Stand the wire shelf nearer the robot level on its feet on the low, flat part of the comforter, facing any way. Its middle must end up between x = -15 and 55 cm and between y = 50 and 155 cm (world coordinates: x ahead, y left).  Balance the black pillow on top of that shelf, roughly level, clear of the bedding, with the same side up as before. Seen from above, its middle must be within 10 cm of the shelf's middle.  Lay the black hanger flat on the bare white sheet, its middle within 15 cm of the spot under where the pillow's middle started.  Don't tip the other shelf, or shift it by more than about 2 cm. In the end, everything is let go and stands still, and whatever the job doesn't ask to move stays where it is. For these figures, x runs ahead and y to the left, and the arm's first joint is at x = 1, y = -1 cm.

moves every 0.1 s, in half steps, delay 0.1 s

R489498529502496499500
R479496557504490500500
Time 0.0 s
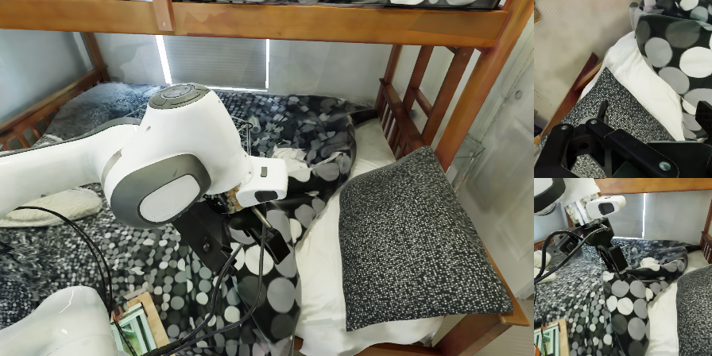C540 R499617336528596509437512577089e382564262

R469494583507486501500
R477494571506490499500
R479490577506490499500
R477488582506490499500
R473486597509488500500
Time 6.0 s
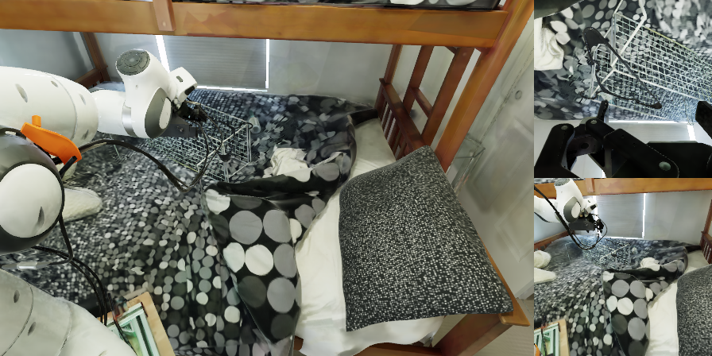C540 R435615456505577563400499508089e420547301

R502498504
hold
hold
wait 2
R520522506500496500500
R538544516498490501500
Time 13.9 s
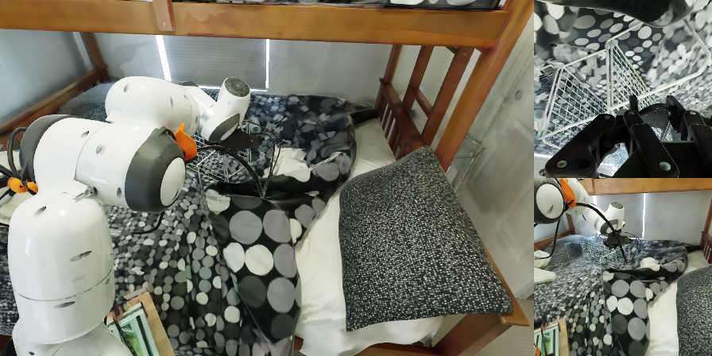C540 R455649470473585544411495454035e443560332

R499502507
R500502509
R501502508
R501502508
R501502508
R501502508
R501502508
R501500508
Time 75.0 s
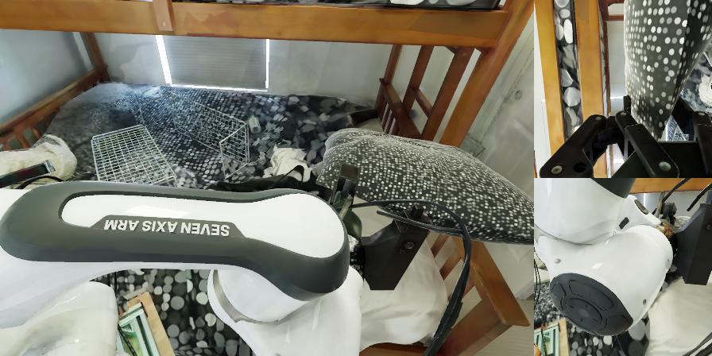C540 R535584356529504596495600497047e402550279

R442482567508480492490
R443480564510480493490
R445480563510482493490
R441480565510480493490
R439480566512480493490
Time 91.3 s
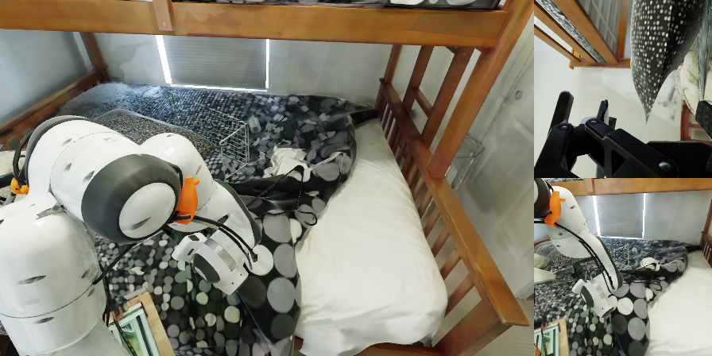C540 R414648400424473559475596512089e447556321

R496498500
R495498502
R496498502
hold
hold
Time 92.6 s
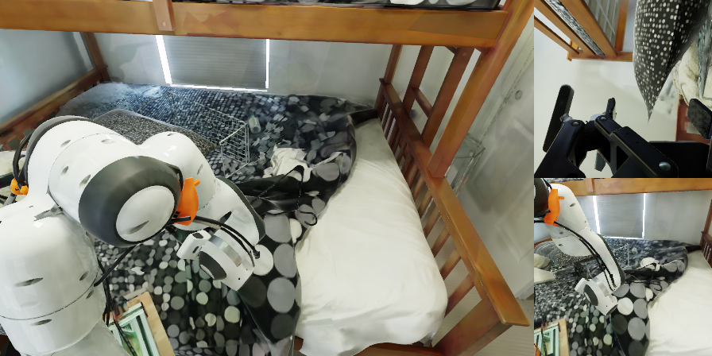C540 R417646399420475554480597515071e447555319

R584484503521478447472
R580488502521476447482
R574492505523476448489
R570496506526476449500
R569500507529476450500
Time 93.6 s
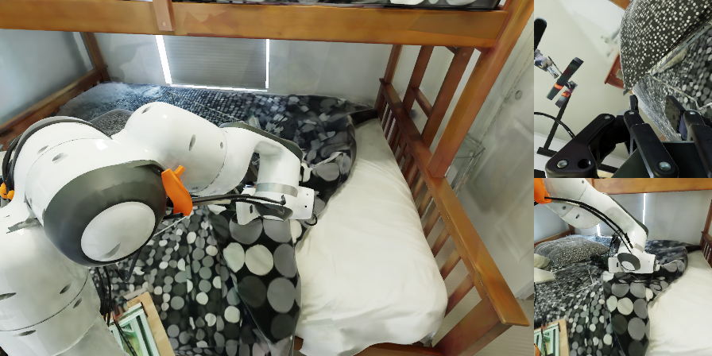C540 R444637399404516525526587543034e447553314

R563516518534470457500
R562518521534468459500
R557520525534466459500
R554522529533466461500
R549524533533464461500
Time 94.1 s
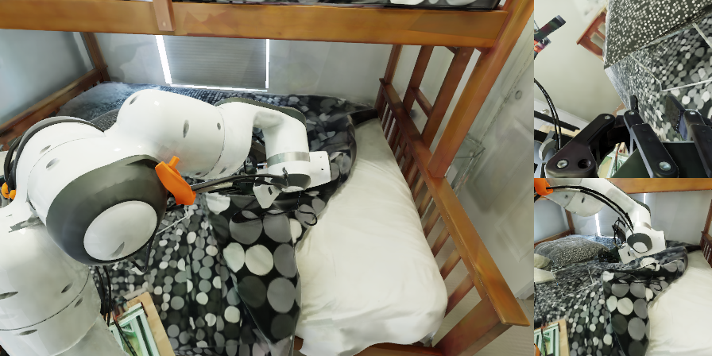C540 R456635400409538514538568563034e447553314

R548526534533462461500
R548526534533462461500
R546526535534460463500
R544528535532460464500
R545528537532460464500
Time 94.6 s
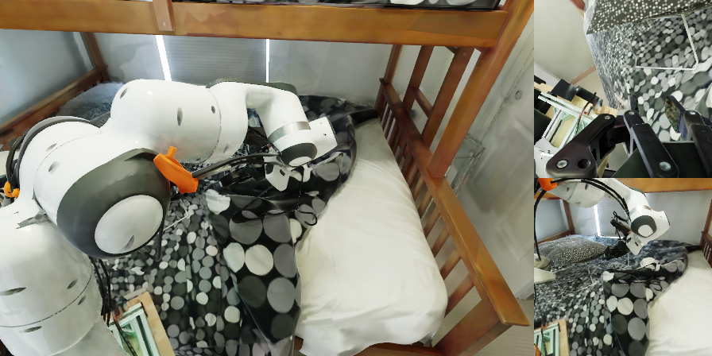C540 R465635403419558506538545581034e447554316

R543530538532458464500
R541530539530458465500
R539532540531456467500
R537532540531456467500
R535532541529454467500
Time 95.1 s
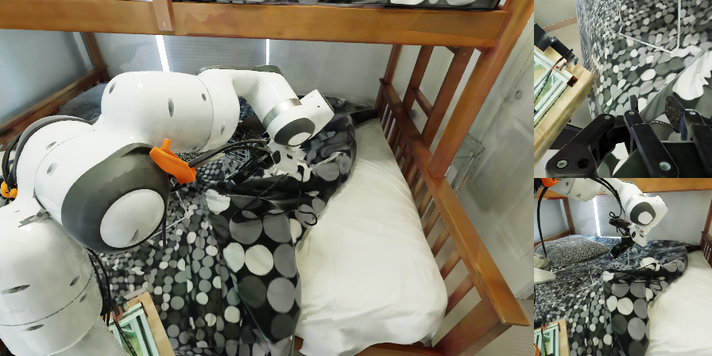C540 R473636407433575502527522594034e446554317

R533532540529454466500
R531532541529454466500
R528532540529454466500
R526532539527452466500
R522530536527452466500
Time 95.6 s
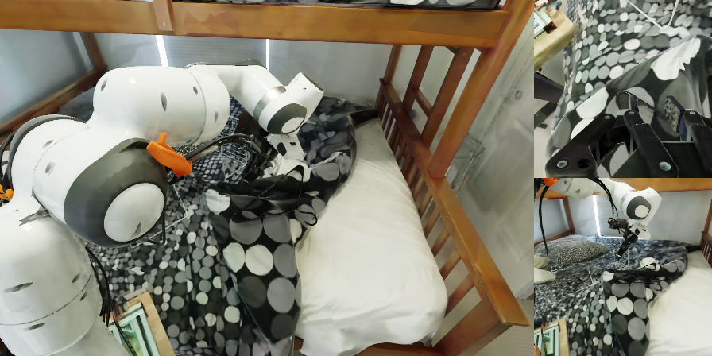C540 R481639413451587502507502600034e445554318

R520530535527452466500
R517532534526452465500
R514536531524452465500
R510538528524450465500
R508540527522450464500
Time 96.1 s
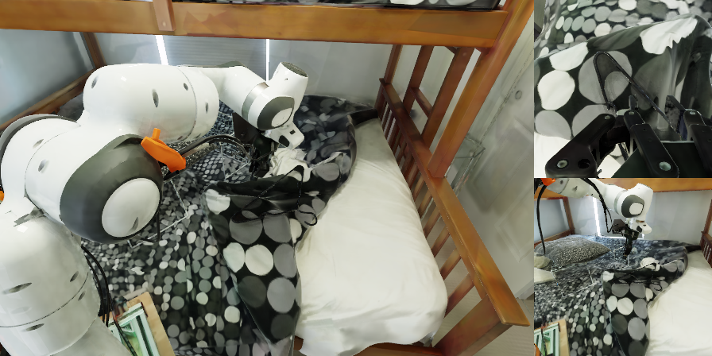C540 R488640421471595506482488598034e442553318

R508540527522450464500
R506542528520450465500
R504542529519448463500
R504544529519448463500
R500544530517448464500
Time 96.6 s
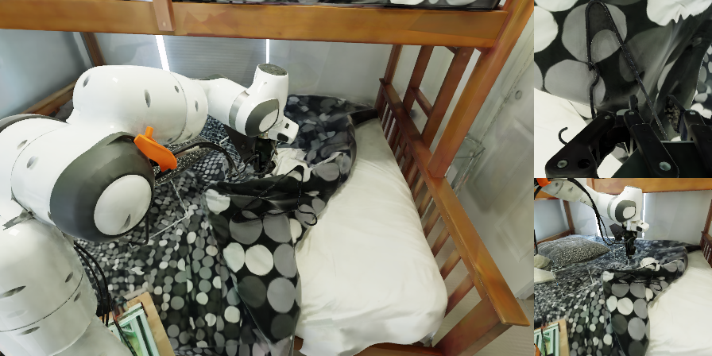C540 R493644428491598515455483588034e440552317

R499544527515452465500
R494542522512456468500
R492538517510460472500
R488532507505470481500
R489528505504472485500
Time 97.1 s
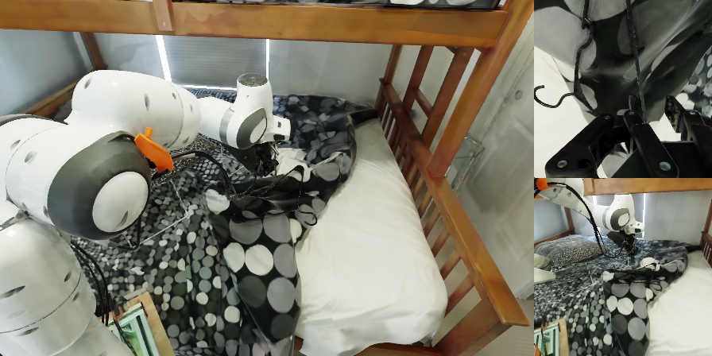C540 R496648435506597524435486574034e439552317

R489526505504474485500
R491528508504472483500
R489530509504472483500
R487532510504472483500
R485530506503478488500
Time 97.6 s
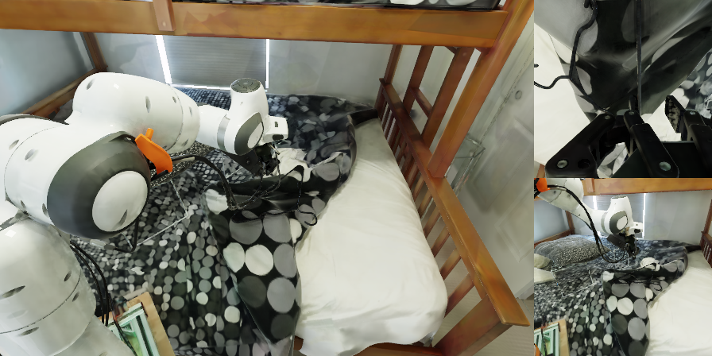C540 R497648437512595528426489567034e438552317

R485530500500482491500
R484526498498486495500
R483524496498488496500
R483524496498488496500
R483524496498488496500
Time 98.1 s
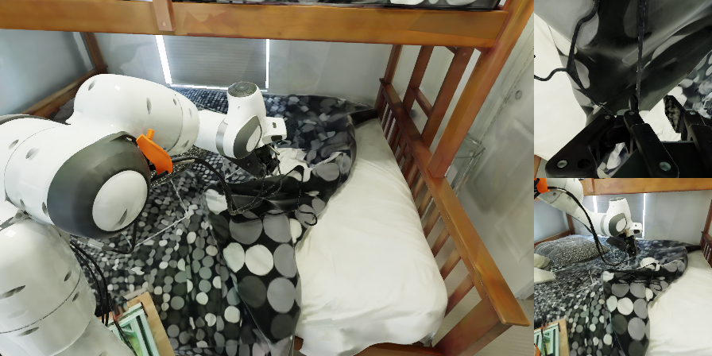C540 R497649438514594530424491564034e438552317

R485522496497490499500
R492514497497494499500
R499506498
R504500500
R504498500
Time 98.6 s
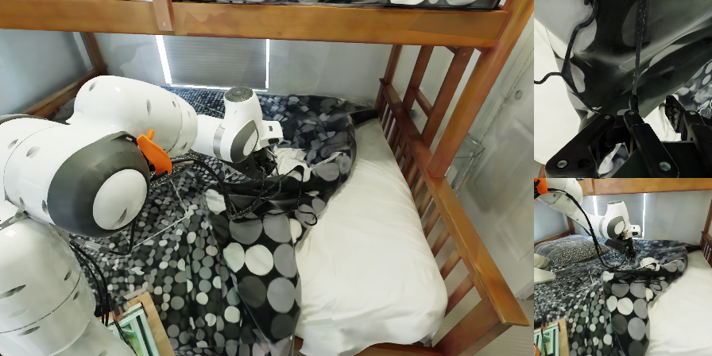C540 R495652437514594530420492560034e438552317

R504498500
hold
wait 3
R506526513
R512554523
R517570530
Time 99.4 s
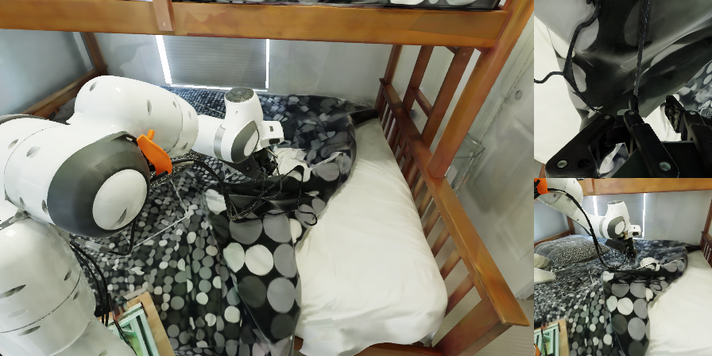C540 R495653437514594530420493560034e438552318

R522590536
R527598543
R526588545
R527588547
R526588550
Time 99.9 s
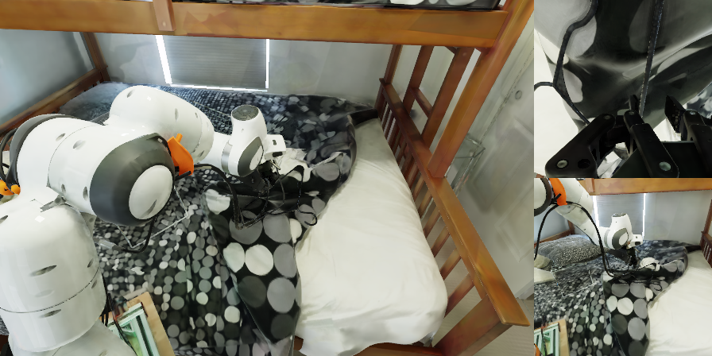C540 R498667441514594530420493560034e443557326

R524584546
R522580545
R518556536502502499465
R514534527502502499465
R511516519502502499467
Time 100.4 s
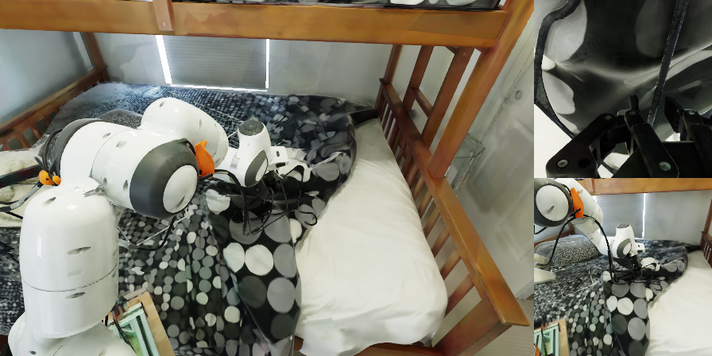C540 R500680446514594530420493559028e448563334

R508504514501502502477
R506502513501504502487
R505504511501504502493
R504506509501502502493
R503506507499502503493
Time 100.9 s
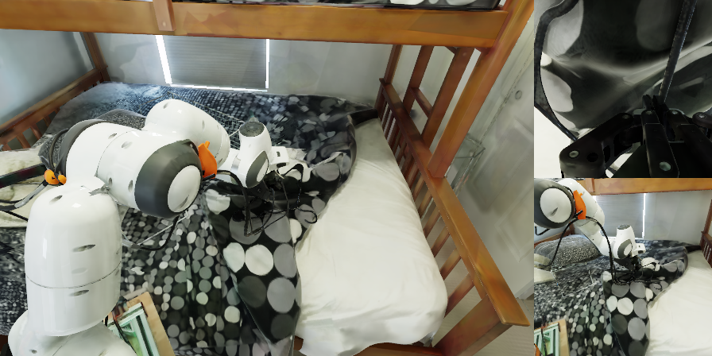C540 R501681447514594531419493559007e449564336

R502506504
hold
hold
R498502496
R498482495
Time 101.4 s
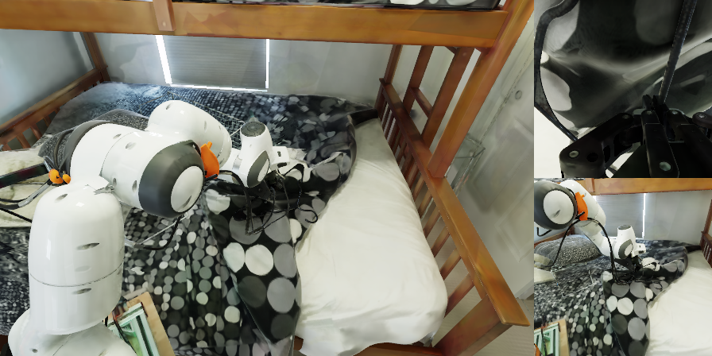C540 R502681449514594531420492559007e449565336

R498462495
R496422495
R495386493
R492398491
R490424487
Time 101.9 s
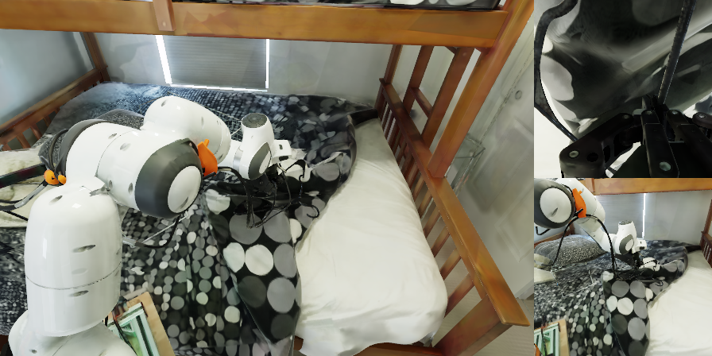C540 R503674450514594530420493560007e449564335

R486462484
R487486486
R488496488
R488496488
R490494487
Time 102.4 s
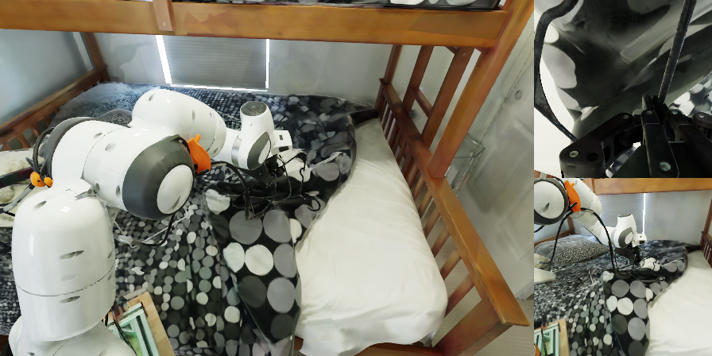C540 R503667450514594530420493560007e447561332

R493494488
R495492489
R496492491
R498494495
R498498496
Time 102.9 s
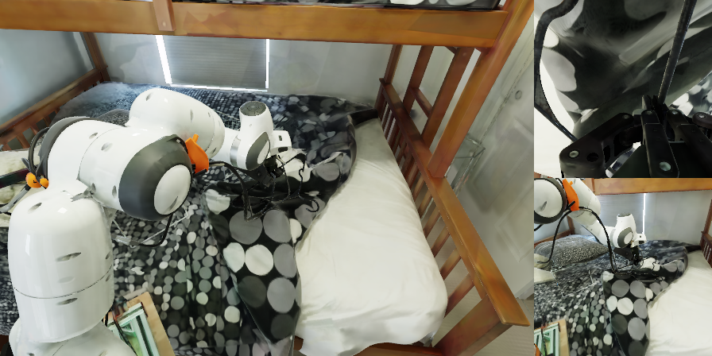C540 R502667448513594530421492560007e446560331

hold
hold
hold
R502502504
R502502504
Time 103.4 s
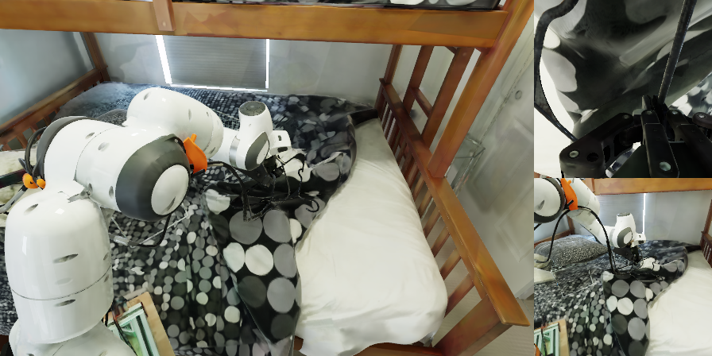C540 R501667448513594530420492560007e446560330

R502502504
R502502504
R502502504
R502502504
R502502504
R502502504
R502502504
R502502504
R531502495500500496493
R560502487499498494493
R588504481500494491493
R583502485500496491493
R588502488500494491493
R589502494502494490493
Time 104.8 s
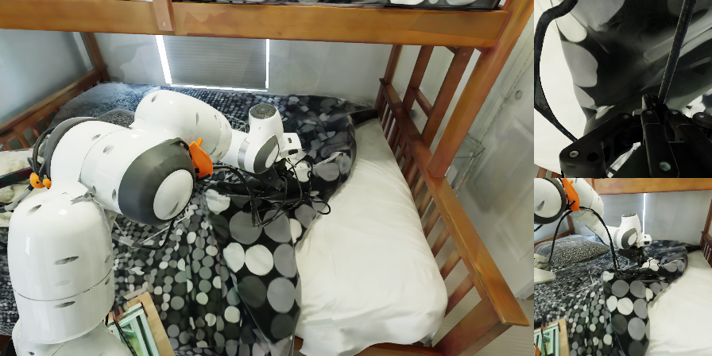C540 R511667443515594529419495558007e449560329

R595502493502492490493
R582502497503494492493
R586502497502494490493
R589502498502494490493
R599502496503494488493
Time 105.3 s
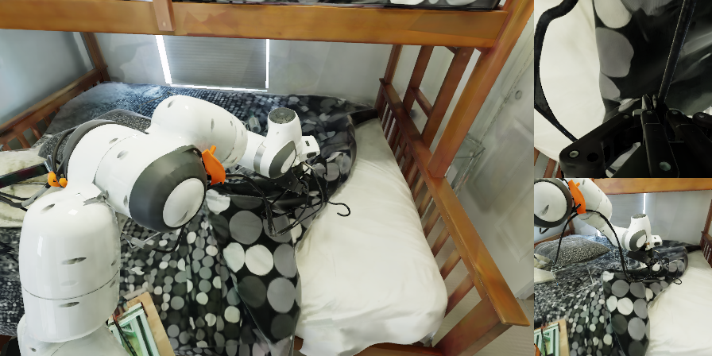C540 R525667439518594529416499555007e453562330

R585502500504494489493
R589504498504494489493
R591504498502494490493
R601502495502494490493
R585502500502494490493
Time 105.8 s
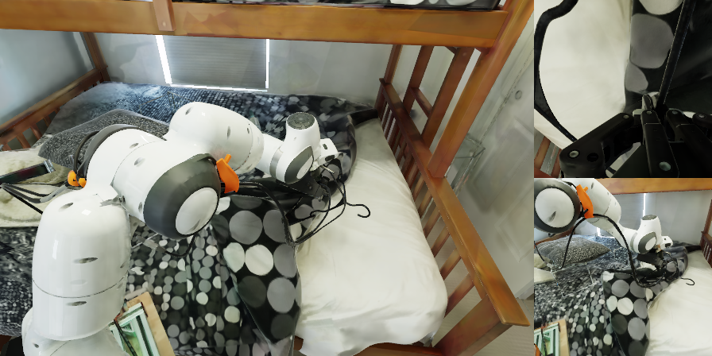C540 R540668435521593530415503552007e458565330

R588502496502494490493
R591504498502494490493
R598502494501494488493
R584502498502494490493
R588506496502494490493
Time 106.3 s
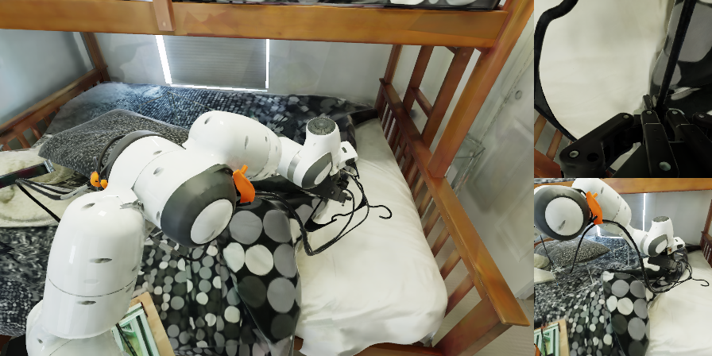C540 R555668431524592530413507549007e464569330

R591510498502494490493
R599512496502492490493
R583510501502494490493
R579530505503494492493
R574548509503494492493
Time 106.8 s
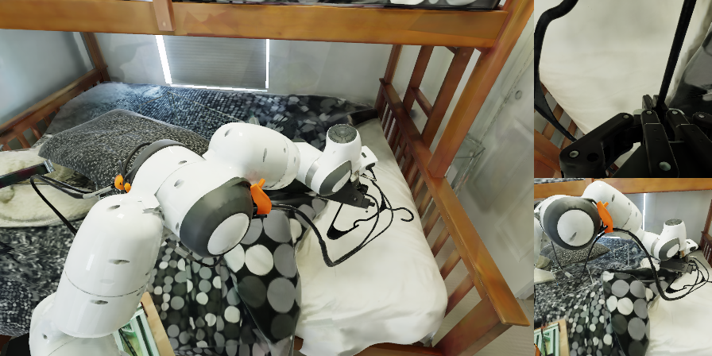C540 R570670426527591530412511546007e470574331

R575562511503494492493
R563554514503496492493
R552564519504498494493
R540572522504498494493
R535584524504498494493
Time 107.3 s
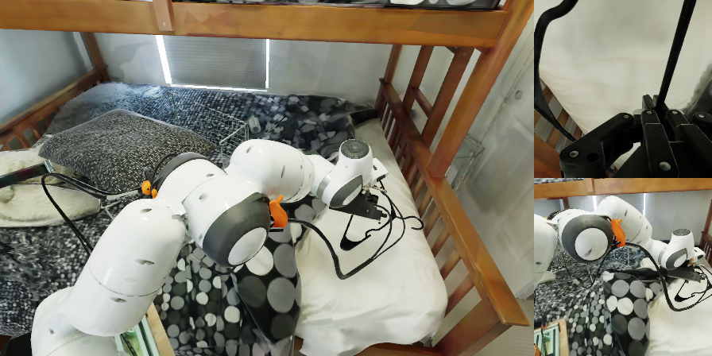C540 R579680425528591530411513544007e477582333

R530570524505498496493
R531576521505498496493
R531578521504498494493
R532586523504498494493
R527572523504498494493
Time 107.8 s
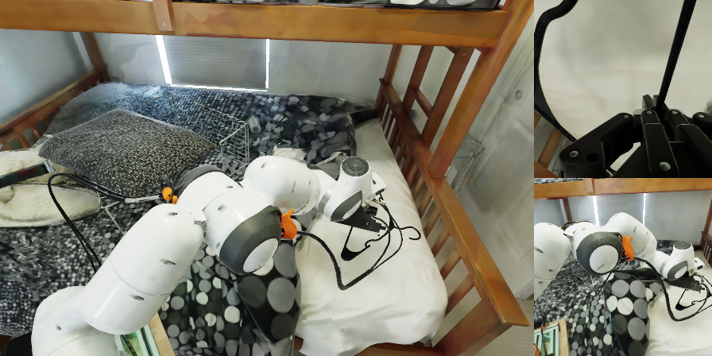C540 R582695425528591530411513544007e482592336

R529576522504500494493
R529578522504500494493
R531578521504500494493
R529572520504498494493
R526564519504498494493
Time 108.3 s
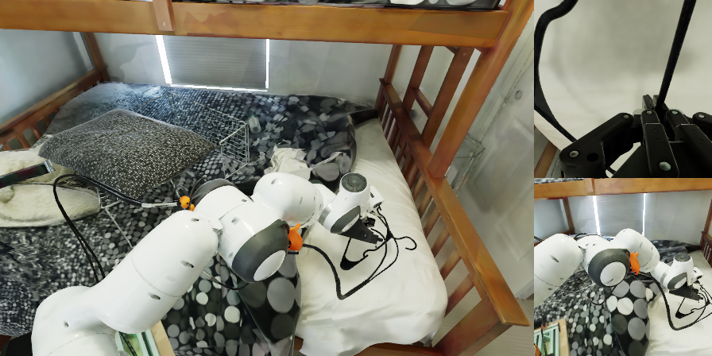C540 R584710426527591530411512544007e485603338

R524552520504498494493
R520542520504498494493
R517532519504498494493
R514522518504498494493
R512518519504498494493
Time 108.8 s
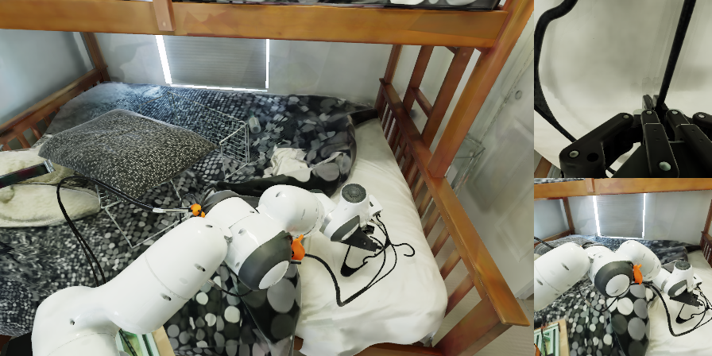C540 R586719427527591530411512544007e487611339

R512518517504498494493
R509518516504498494493
R509522516504498494493
R507522516504498494493
R507516516504498494493
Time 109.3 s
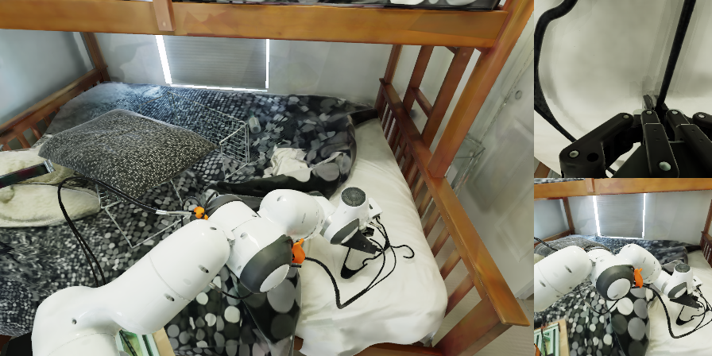C540 R586722427528591530411512544007e488614340

R507510516504498494493
R507504516504498494493
R506502515502498495493
R506502513
R503502512
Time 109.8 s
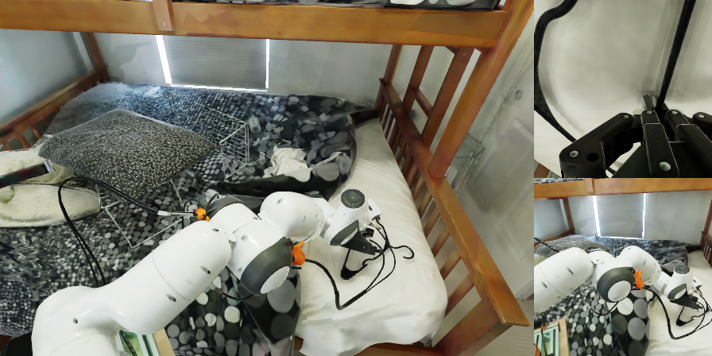C540 R587724427529591531411513544007e488616340

R502502510
R501502506
R499502503
hold
R498502496
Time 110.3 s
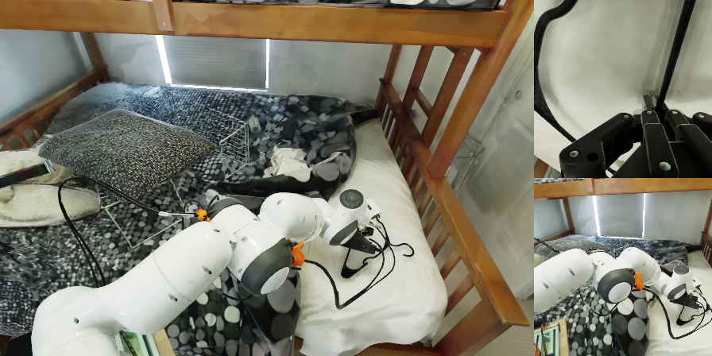C540 R587724429530590533411514543007e488617340

R498502496
R498502496
R498502496
R498502496
R498502496
R498502496
R498502496
R498502496
R498502496
R498502496
R498502496
R498502496
R498502496
R498502496
R498502496501502502524
R498502496501502502524
R498502496501502502524
